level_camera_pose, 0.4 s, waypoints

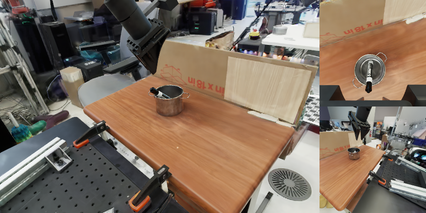R -48 204 519, 45 85 26, 44 4 -90, 33. Camera 371, -5 54 84, 100 9 0
R488551380545585526544504410033

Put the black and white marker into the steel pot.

R488549380546585526544504410033
